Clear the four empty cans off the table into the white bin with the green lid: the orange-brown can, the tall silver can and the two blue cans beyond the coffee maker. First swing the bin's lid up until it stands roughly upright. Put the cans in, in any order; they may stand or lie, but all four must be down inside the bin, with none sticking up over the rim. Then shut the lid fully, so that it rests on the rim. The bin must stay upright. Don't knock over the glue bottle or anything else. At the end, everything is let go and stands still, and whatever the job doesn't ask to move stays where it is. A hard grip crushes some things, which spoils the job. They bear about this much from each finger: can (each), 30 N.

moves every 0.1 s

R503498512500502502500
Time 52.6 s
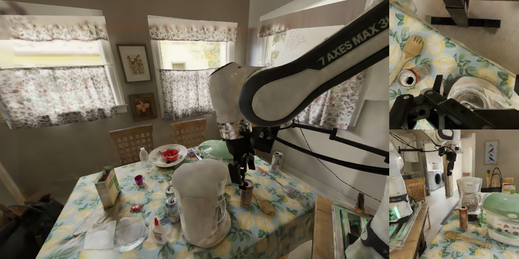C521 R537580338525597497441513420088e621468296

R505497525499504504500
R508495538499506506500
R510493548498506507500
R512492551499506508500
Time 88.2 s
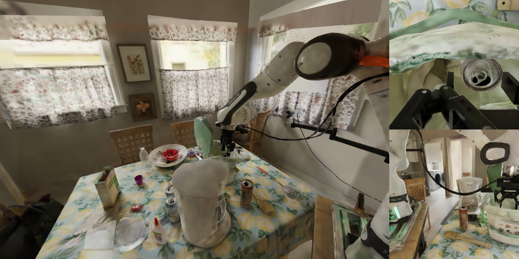C521 R540616443489599497529501404063e592490353

R511433480
R515449467499498497521
R518464457500498496521
R519477451500498496519
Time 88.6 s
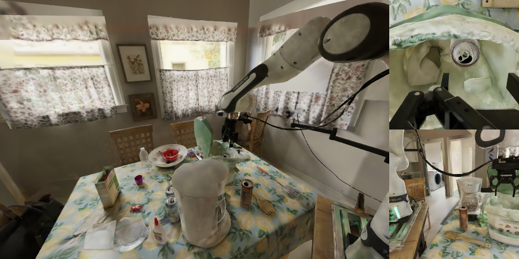C521 R542600436488599497531501405078e598481343

R518486447500498496511
R517490447500498496500
R516492448501498497500
R515494450502498497500
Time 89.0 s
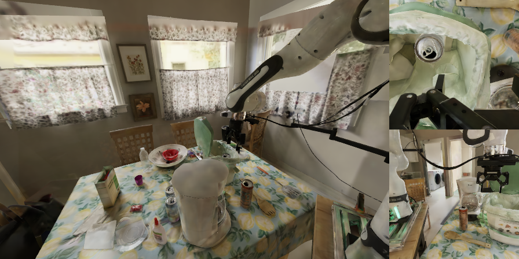C521 R547597420489599493534498406084e603475332

R514496451503499498500
R513497452503499498500
R513499453503499498500
R512501453504499498500
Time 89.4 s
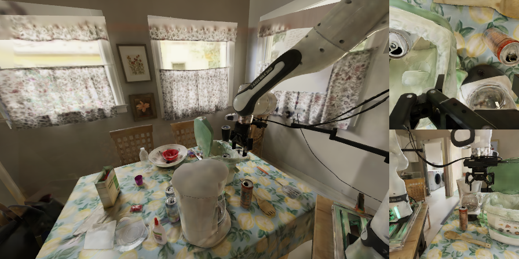C521 R550598405490599493537497407084e608471323

R511502454504500498500
R510507456504500498500
R510511458504499499500
R509514461503499499500
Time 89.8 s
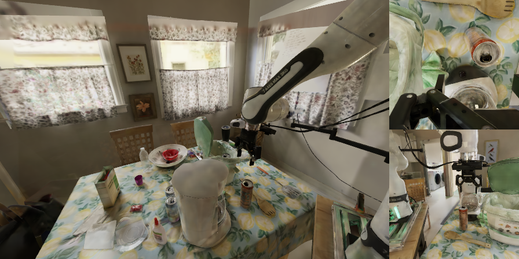C521 R554602391491599493539497408084e612469314

R506509474503500499500
R502513484
R498515492503501500500
R496518495
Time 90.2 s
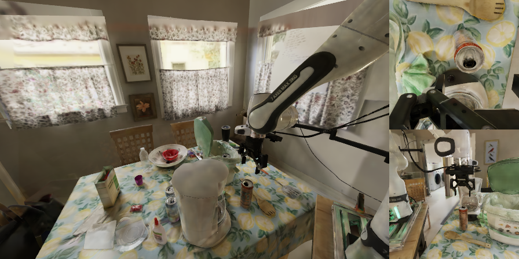C521 R557607384492599494540498409084e614468312

R495518497
R493517499502501501500
R491515502
R490513505
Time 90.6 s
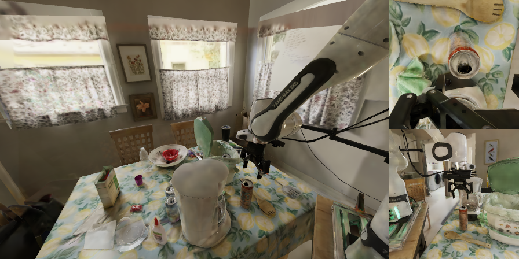C521 R558611382492600495540499408084e613468313

R489512506
R489512507
R489512507
R489511507
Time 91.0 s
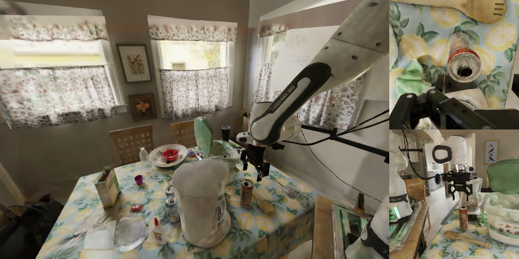C521 R558614381492600495539499408084e611469315

R490508507
R490506507
R489503507
R489502508
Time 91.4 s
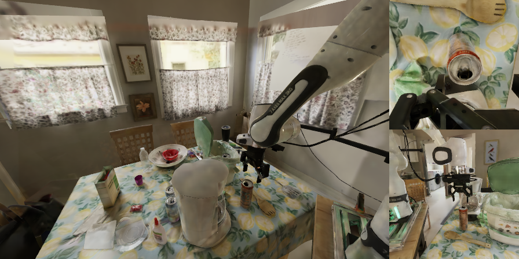C521 R558616381492600495539499408084e610469316

R489501508
R489501508
R490501507
R492501506
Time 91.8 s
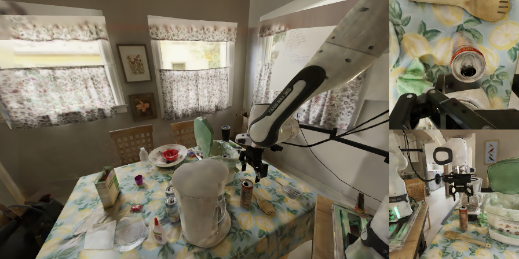C521 R556616382491600496540500408084e610469317

R495501505
R498501503
hold
hold
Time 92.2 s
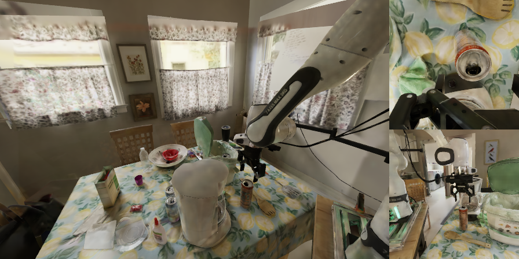C521 R555616383491600496540500408084e608470318

R502499499
R502499499
R502499499
R502499499
R502499499
R502499499
R502499499
R502499499
R502499499
R502499499
R502499499
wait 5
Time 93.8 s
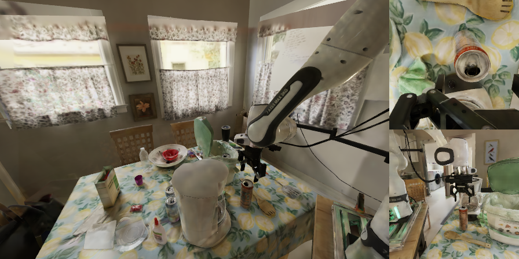C521 R556616383491600496540500408084e609470318

hold
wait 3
R499509500
R498518499
R498530500
